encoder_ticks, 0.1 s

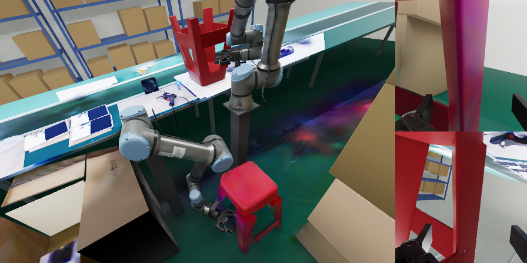R joints -118 -83 -138 -154 190 -28, 291 -312 976, 60 79 -5, -78 58 -21, 87. L joints 166 -215 -81 -58 318 165, -411 38 243, -89 -46 7, -44 88 17, 88. Camera -719 293 1364, 71 -28 -65, -46 -88 -13
706,1099,473,301,4212,1725,87,3932,-400,1126,1391,5664,3925,88

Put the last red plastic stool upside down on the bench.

706,1099,473,301,4212,1725,88,3887,-384,1137,1358,5608,3933,88
